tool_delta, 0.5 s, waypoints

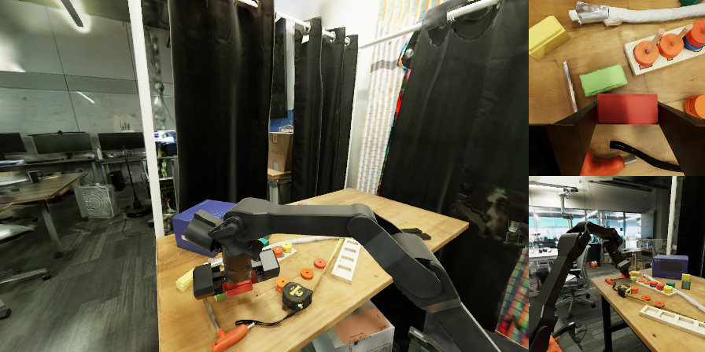R -76 378 392, -11 90 43, 95 -3 31, 59. Camera 429, -1 25 97, 100 3 0

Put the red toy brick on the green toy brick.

R508490499506501486459
